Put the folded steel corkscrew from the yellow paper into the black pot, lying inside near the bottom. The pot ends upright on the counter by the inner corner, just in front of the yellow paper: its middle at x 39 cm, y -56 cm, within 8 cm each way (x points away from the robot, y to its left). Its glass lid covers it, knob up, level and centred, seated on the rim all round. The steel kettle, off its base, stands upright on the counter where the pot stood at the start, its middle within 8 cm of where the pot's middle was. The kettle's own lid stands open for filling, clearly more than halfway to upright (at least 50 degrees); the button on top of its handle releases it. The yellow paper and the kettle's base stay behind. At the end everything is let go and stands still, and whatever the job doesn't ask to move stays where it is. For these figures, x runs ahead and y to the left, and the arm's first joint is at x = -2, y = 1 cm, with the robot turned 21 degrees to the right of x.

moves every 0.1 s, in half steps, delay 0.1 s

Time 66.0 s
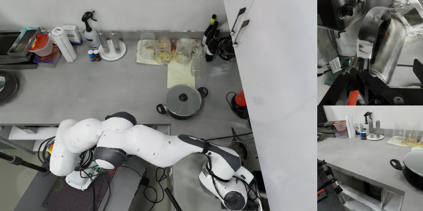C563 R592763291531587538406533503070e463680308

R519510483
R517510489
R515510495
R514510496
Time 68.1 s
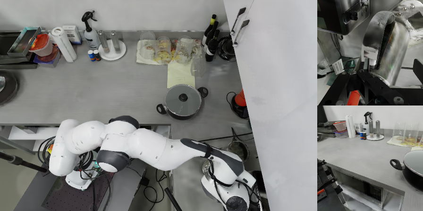C563 R595765289532586540406534503070e465684306

R572562530
R576568531498502495500
R572562530498504495500
R560546521498506495500
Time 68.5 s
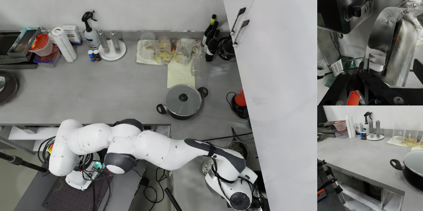C563 R602774295532585541406535501070e470692306

R548534519498506495500
R540526518499506497500
R534522518499506497500
R529518514499506497500
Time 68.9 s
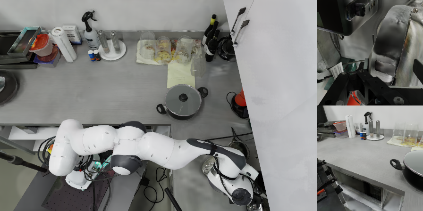C563 R606778298533585541407536501070e473698306

R527518514497506497500
R525518513497506497500
R524518515497506497500
R524520517496506499500
